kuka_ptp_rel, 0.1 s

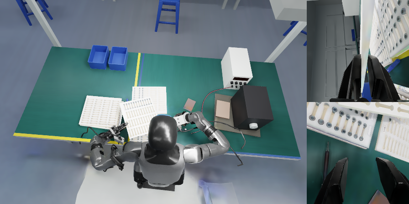R joints -37 -63 31 -24 5 11 60, 245 -84 100, 14 57 -81, 86 35 38, 39. L joints 20 60 16 11 77 -58 52, 193 215 91, 67 -73 -12, -4 13 -99, 8. Camera -188 42 1165, 46 2 -89, 9 -100 2

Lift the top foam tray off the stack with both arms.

R: PTP_REL {A1 -1.15, A2 0.96, A3 2.26, A4 2.35, A5 -0.28, A6 2.29, A7 2.41}
R: GRIP(39.5)
L: PTP_REL {A1 -2.30, A2 1.45, A3 -2.81, A4 1.64, A5 4.52, A6 0.09, A7 4.42}
L: GRIP(0.0)
